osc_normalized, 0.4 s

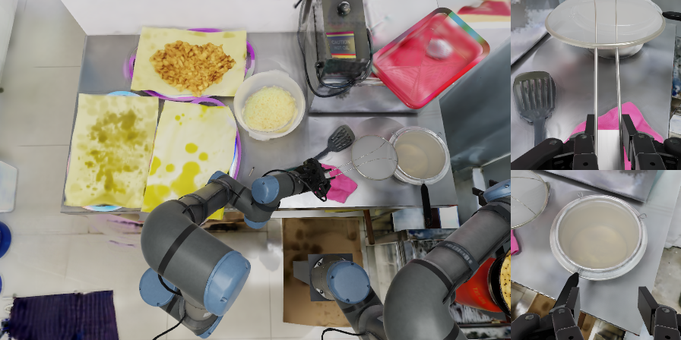R 261 -687 286, 55 22 -81, 38 -92 0, 54. L 342 -265 152, 28 -77 -57, -94 -34 0, 25. Camera 73 -6 1217, 26 0 -96, -2 -100 0

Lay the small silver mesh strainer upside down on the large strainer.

[0.000, 0.000, 0.000, 0.000, 0.000, 0.000, -0.23, 0.119, -0.654, -0.082, -0.012, -0.002, -0.058, 1.00]
